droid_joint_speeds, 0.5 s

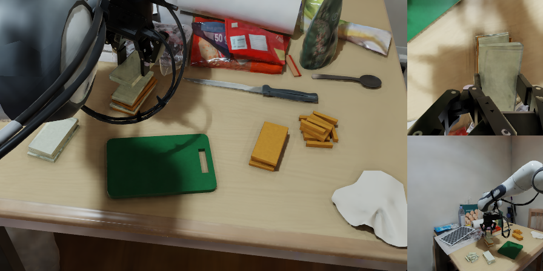R joints -1 52 -5 -70 5 121 17, 751 -62 93, -1 0 -100, 40 92 -1, 46. Camera 22 -199 743, 66 -1 -75, 7 -99 8

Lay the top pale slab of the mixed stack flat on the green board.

[-0.01, -0.12, 0.00, -0.23, 0.00, 0.11, -0.04, 0.61]
